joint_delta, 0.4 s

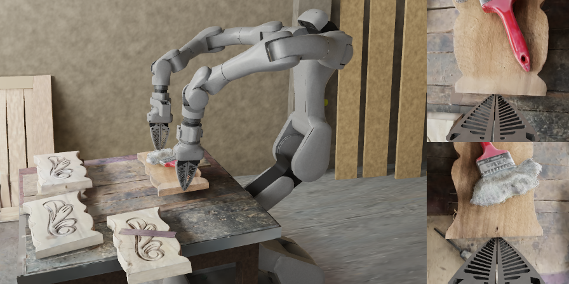R joints -3 -62 -94 -104 16 -37 61, 539 -228 69, 11 19 -97, 99 -1 11, 0. L joints -21 34 124 -97 -50 45 -37, 541 124 62, 11 -9 -99, -99 -1 -10, 0. Camera 1000 1686 821, -32 -88 -34, -94 34 0

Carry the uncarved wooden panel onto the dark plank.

R503497504491507502503500 L494505495491498496496500
